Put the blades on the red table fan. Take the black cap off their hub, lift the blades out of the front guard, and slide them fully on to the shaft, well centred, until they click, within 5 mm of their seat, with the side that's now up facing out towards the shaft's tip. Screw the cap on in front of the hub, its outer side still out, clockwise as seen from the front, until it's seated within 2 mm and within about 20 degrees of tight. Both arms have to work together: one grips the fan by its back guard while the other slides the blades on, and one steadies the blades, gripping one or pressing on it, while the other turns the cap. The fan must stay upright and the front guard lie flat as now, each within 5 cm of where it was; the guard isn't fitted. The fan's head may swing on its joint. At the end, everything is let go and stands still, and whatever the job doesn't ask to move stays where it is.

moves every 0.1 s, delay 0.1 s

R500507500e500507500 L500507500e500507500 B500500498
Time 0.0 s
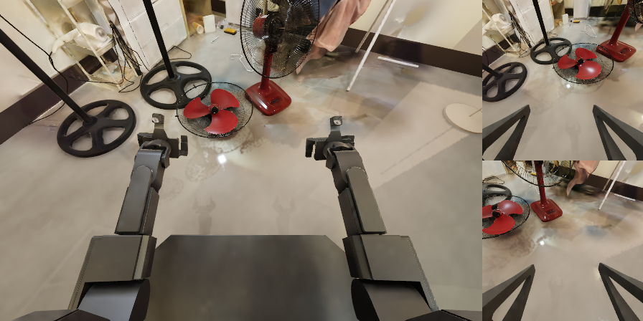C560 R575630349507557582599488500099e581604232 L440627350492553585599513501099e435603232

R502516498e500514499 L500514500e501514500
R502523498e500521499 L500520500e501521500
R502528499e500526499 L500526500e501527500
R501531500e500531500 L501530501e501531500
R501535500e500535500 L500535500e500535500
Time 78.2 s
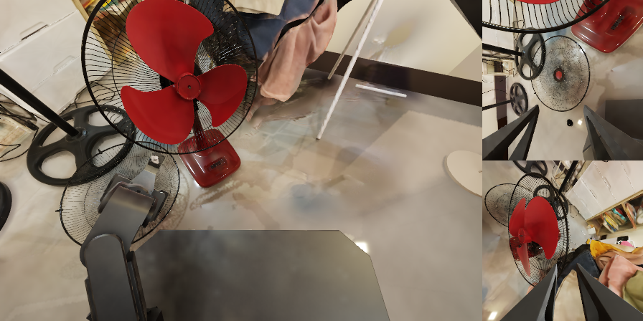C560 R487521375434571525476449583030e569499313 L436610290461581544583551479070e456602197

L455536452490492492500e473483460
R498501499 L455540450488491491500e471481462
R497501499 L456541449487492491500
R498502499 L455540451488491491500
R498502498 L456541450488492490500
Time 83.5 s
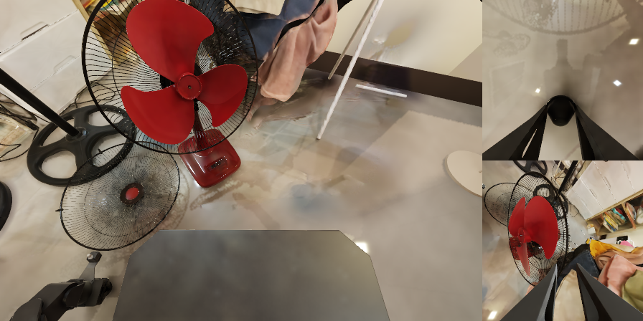C560 R486520375434571524476449582030e569495312 L388684235500600500600500502044e419587184

R501482502e500482500 L500482502e500481502
R501478502e500478501 L501476499e500475502
R500472500e500471501 L501469497e500467501
R500466501e500466501 L501465499e500463502
R500465501e500464501 L500462500e500460503
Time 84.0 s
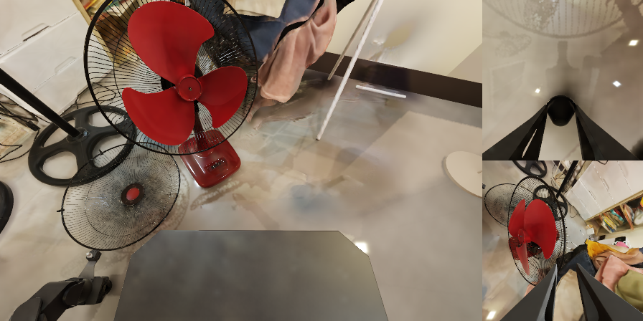C560 R487519375434571525476448582030e569493312 L388684236500600501600500501044e419587184

R501462503e500461502 L499460498e500456504
R500463502e501461503 L497459500e500454507
R498464502e501462504 L496459501e500452510
R498465502e502461505 L495459502e501451513
R497464502e502460506 L496459501e503449515
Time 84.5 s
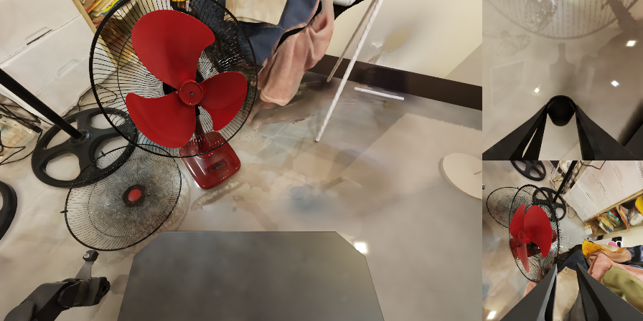C560 R488514376434570526477448582030e569489311 L389679235500600501600500502044e419585181

R494464499e502460507 L497459500e504447517
R492471499e503467508 L497466500e505452519
R491471499e503466509 L496466500e505450522
R491476498e504470509 L497470501e506454523
R491479499e505474509 L497474501e506457523
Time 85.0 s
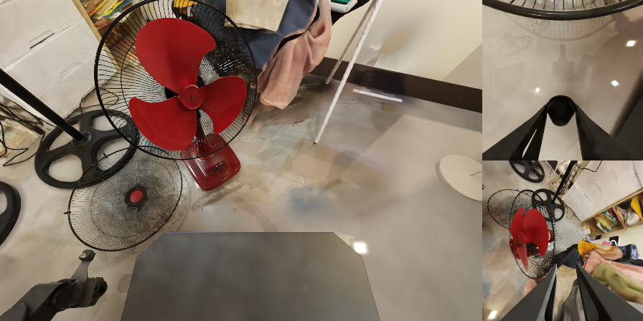C560 R489511376434570526477448582030e568486310 L389676235500600501600500502044e418583179

R492475498e506470509 L497470500e507453523
R492477497e505472509 L498472499e507456522
R492474498e505468509 L497469500e507452523
R492477497e505471509 L498472500e506455523
R492473498e505468509 L497468500e507451523
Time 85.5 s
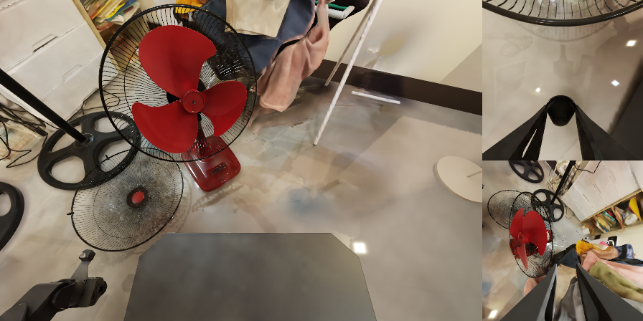C560 R489511376434570526477448582030e568486310 L388676235500600501600500501044e418583179

R492476497e505470509 L497471500e507454523
R492479498e506474509 L497474501e507457523
R492475497e505470509 L497470500e507453523
R492476497e505472509 L497472499e506455522
R492473498e505468509 L497469500e507452523
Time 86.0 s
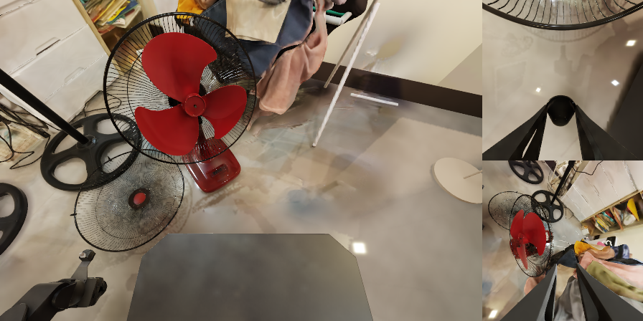C560 R489511376434570526477448582030e568486310 L388676235500600501600500501044e418583179

R492477497e505471509 L497471500e507455523
R492473498e505468509 L497468501e507451523
R492477497e505471509 L497471500e507454523
R492479498e506474509 L497474501e507457524
R492475497e505470509 L497470500e507453523
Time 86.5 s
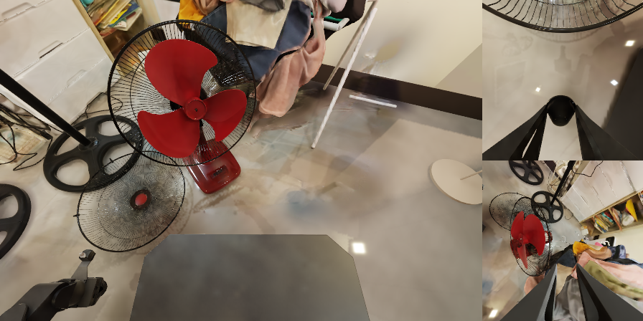C560 R489511376434570526477448582030e568486310 L388676235500600501600500501044e418583179

R492476497e505471509 L497472499e507456522
R492473498e506468509 L497469500e507452523
R492477497e506471509 L497471500e506455523
R492473498e506468509 L497468501e507451523
R492477497e506471509 L497471500e507454523
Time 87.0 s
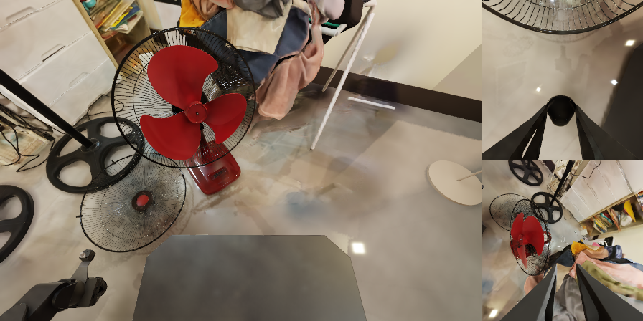C560 R489511376434570526477448582030e568486310 L388676235500600501600500501043e418583179

R492479498e506474509 L497474501e507457524
R492475497e506470509 L497470500e507453523
R492476497e505471509 L497472499e506456522
R492473498e506468509 L497469500e507452523
R492476497e506471509 L497472500e507455523
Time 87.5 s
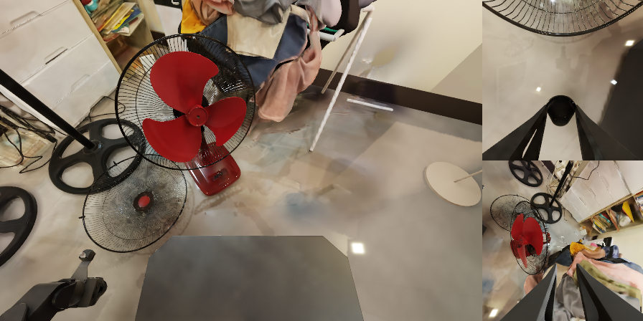C560 R489511376434570526477448582030e568486310 L388676235500600501600500501043e418583179

R492473498e506468509 L497468501e507451524
R492476497e506471509 L497471500e507454523
R492479498e506474509 L497474501e507457524
R492475497e506470509 L497470500e507453523
R492476497e505471509 L497472499e507456522
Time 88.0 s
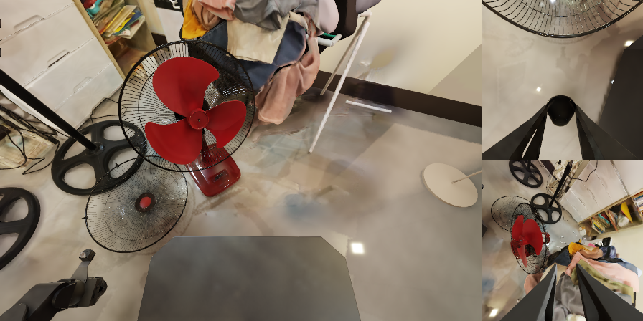C560 R489511376434570526477448582030e568486310 L388676236500600501600500501043e418583179

R492473497e506468509 L497469500e507452523
R492477497e506471509 L498472500e507455523
R492474498e506468509 L497468501e507451523
R493476498e506471509 L497471500e506454523
R492479498e506474509 L497475500e507457524
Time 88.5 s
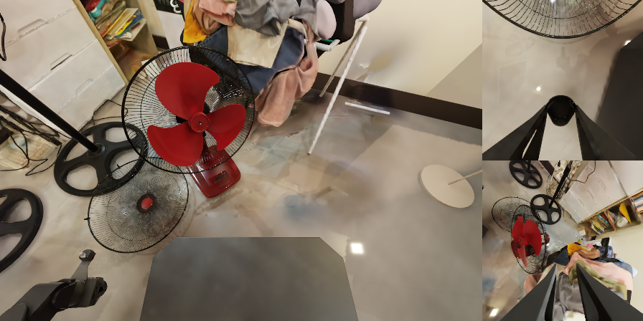C560 R489511376434570526477448582030e568486310 L389676235500600501600500501043e418583179

R492475498e506470509 L497470500e507453523
R492477497e505471509 L497472499e507456523
R492473498e506468509 L497469500e507452523
R492477497e506471509 L498472500e507455523
R491473498e506468509 L497468501e507451523
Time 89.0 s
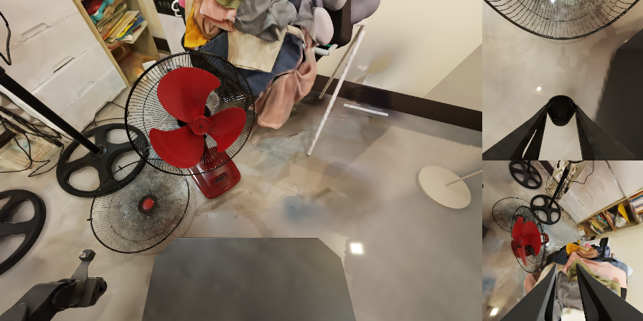C560 R489511376434570526477448582030e568486310 L388676235500600501600500501043e418583179

R492476497e506471509 L497471500e507454523
R492478498e506474509 L497475500e507457524
R492475497e506470509 L497470500e507453523
R492477497e505471509 L497472499e507456522
R492473498e506468509 L497469500e507452523
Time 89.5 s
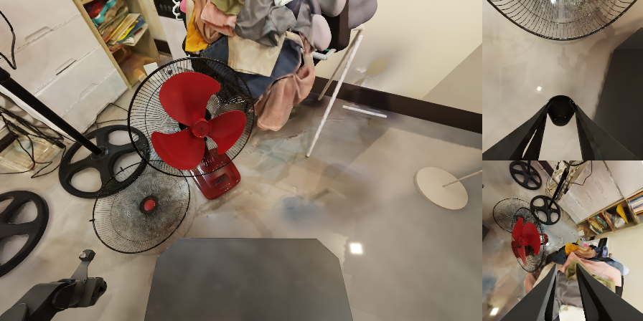C560 R489511376434570526477448582030e568486310 L388676235499600501600501501043e418583179

R492476497e506471509 L497472500e507455523
R491472497e506468509 L497468501e507451523
R492476497e506471509 L497471500e507454523
R491478498e506474509 L497475500e507457524
R492475497e506470509 L497470500e507453523
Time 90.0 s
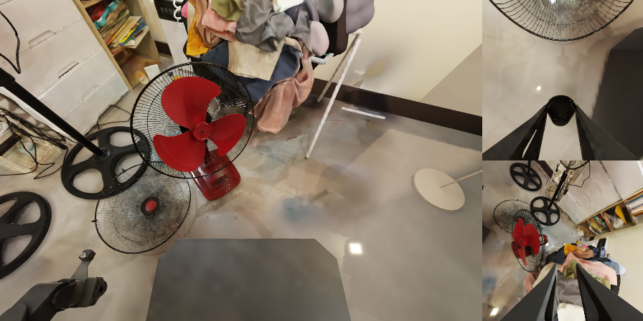C560 R489511376434570526477448582030e568486310 L388676236500600501600500501043e418583179

R492477497e505471509 L497472499e507456522
R492473497e506468509 L497469500e507452523
R492476497e506471509 L498472500e507455523
R492473498e506468509 L497468501e507451523
R492476497e506471509 L497471500e507454523
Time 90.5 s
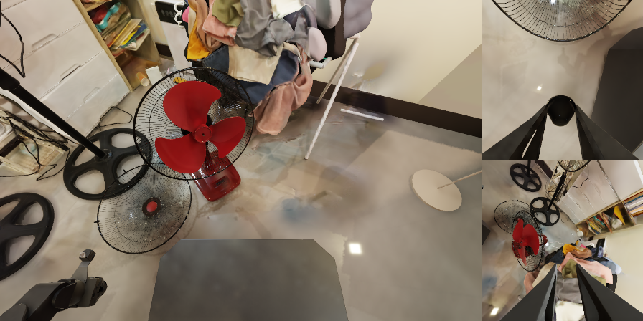C560 R489511376434570526478448582030e568486310 L388676235500600501600500501043e418583179

R492479498e506474509 L497474500e507457524
R492475497e506470509 L497470500e507453523
R492476497e506472509 L497472500e507456523
R493473498e506468509 L497469500e507452523
R492476497e506471509 L497472500e507455523
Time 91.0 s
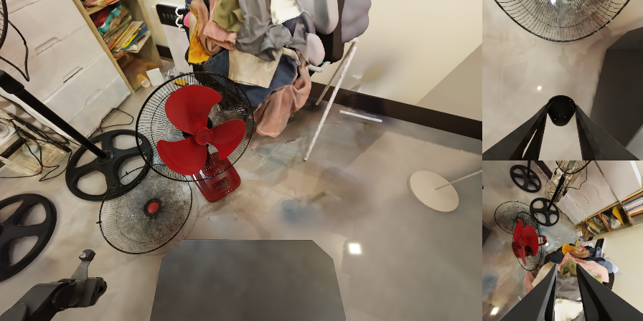C560 R489511376434570526477448582030e568486310 L388676235500600501600500501043e418583179

R492473498e506468509 L497468501e507451523
R492476497e506471509 L497471500e507454523
R492479498e506474509 L497474500e507457524
R492475497e506470509 L497470500e507453523
R492476497e506472509 L497472499e507456523
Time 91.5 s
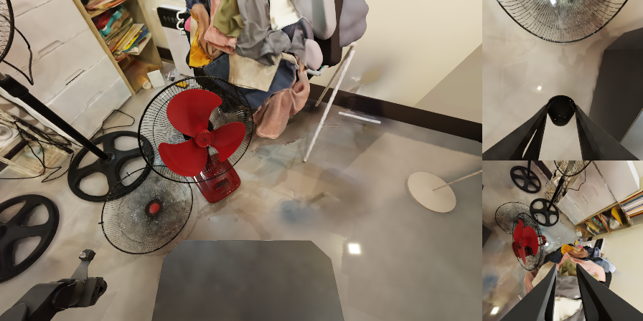C560 R489511376434570526477448582030e568486310 L388676236500600501600500501043e418583179

R492473498e506468509 L497469500e507452523
R492477497e506471509 L497472500e507455523
R492474498e506468509 L497468501e507451524
R492476497e506471509 L497471500e507454523
R492479498e506474509 L497475500e507457524
